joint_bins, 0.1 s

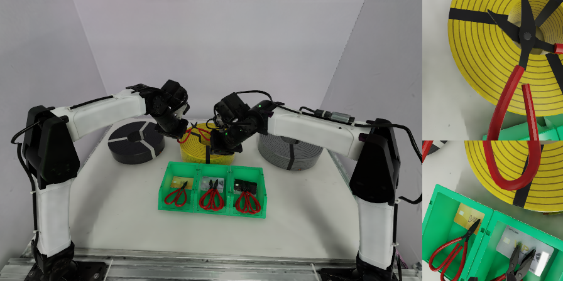R joints 50 115 106 -46 -3 37, 329 3 187, 32 47 -82, 30 -88 -38, 17. L joints -35 115 107 -55 -7 -13, 415 135 182, 44 -17 -88, -36 -93 0, 8. Camera -170 7 662, 76 1 -65, 2 -100 1

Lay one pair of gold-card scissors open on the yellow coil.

133 129 130 117 133 137 44 128 132 127 132 126 126 0
